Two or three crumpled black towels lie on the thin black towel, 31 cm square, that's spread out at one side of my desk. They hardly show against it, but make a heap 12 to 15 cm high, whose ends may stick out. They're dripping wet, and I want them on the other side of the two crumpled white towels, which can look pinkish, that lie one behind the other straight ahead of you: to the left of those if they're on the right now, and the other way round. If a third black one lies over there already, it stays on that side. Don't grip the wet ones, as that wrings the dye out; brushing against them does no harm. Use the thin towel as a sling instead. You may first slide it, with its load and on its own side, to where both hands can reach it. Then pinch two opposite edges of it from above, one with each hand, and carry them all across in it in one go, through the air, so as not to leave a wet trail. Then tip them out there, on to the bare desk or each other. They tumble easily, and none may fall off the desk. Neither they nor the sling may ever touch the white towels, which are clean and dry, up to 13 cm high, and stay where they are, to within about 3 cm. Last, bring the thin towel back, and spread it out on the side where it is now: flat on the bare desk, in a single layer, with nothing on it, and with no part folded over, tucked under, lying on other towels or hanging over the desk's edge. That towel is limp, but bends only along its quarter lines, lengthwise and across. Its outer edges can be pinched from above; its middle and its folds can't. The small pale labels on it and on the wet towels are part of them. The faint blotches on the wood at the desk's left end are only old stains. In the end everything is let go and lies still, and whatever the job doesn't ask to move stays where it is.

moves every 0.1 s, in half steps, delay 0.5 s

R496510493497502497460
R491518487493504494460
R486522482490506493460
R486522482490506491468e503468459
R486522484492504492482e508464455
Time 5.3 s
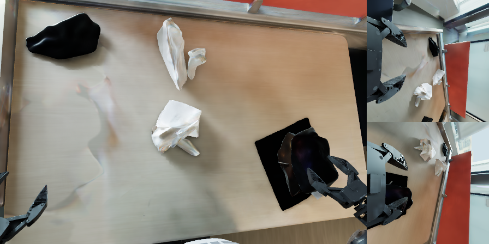C573 R663674252466558574591499542093e633654140 L445674243531557576593496464093e481655134

R486526477490504493490
R484524481490504493500
R484522483492504492500
R484522483492504492500e509466467
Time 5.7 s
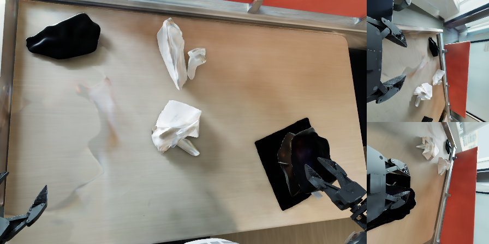C573 R662677249472563572592497539051e631652137 L445674243531557576593496464093e481655134

R484522481490506493500e516460465
R486524477488504492500
R484522481491502493500
R486522484491502493500
